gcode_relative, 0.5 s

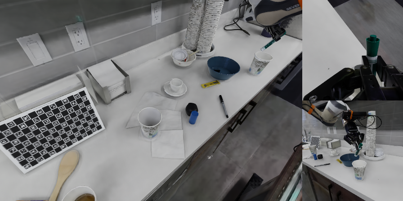R 476 -361 219, -36 -60 -71, -86 51 0, 16. Camera 273 600 581, 52 -43 -74, -63 -78 1

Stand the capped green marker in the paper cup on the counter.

G91 G1 X-2.1 Y-5.6 Z-47.2 A-9.8 B5.8 C0.6 S0.2
